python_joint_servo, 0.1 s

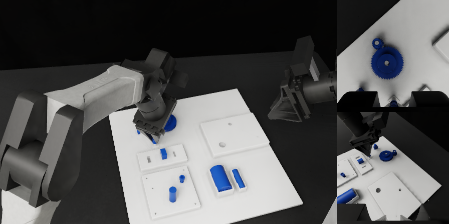R joints -26 103 83 -64 -55 -83, 360 -300 132, 41 71 -57, 87 -50 0, 24. L joints -35 127 104 -45 0 0, 394 -24 35, 31 -22 -93, -57 -82 0, 10. Camera -126 4 706, 67 -8 -74, -13 -99 0
right.servo_j([-0.458, 1.793, 1.450, -1.124, -0.956, -1.448])
right.gripper.move(0.024)
left.servo_j([-0.607, 2.221, 1.824, -0.786, 0.002, -0.001])
left.gripper.move(0.010)

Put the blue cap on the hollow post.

left.servo_j([-0.609, 2.183, 1.747, -0.701, -0.012, -0.016])
left.gripper.move(0.000)
